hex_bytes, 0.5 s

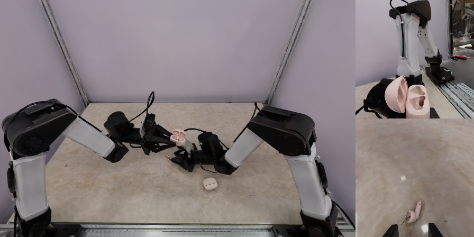R -16 614 480, -84 42 35, 39 0 92, 30. L -19 423 396, 95 -12 -28, -27 12 -96, 20. Camera 642, -1 64 77, 100 1 0

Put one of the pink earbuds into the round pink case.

7DE7EB8C486A8017CEAB0800800800800800800D9F
